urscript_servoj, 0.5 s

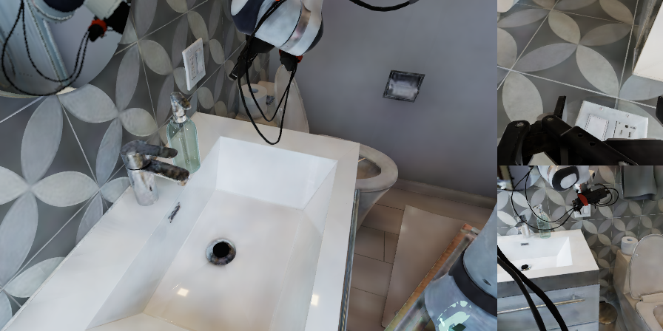R joints 17 13 -16 -118 43 169 -73, 720 -14 274, 63 8 -77, -48 82 -31, 84. Camera 58 501 644, 58 -48 -66, -64 -77 0
servoj([0.2925, 0.2344, -0.2803, -2.0550, 0.7550, 2.9491, -1.2664])
rq_move(0)

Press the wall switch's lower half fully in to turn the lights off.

servoj([0.2929, 0.2435, -0.2834, -2.0459, 0.7568, 2.9478, -1.2665])
rq_move(1)
